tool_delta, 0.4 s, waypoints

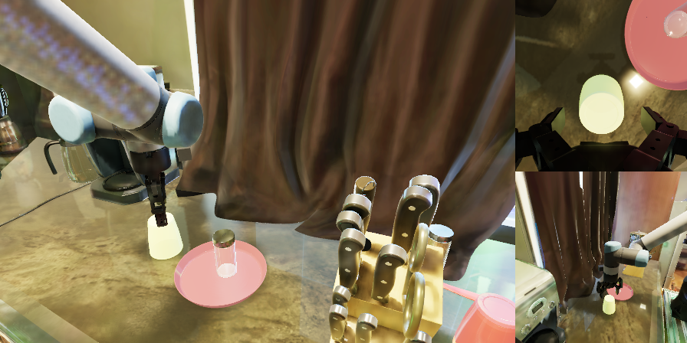R -223 358 568, 0 100 0, 29 0 -96, 85. Camera 460, -1 42 91, 100 3 0

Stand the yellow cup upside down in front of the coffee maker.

R499501537500500500500
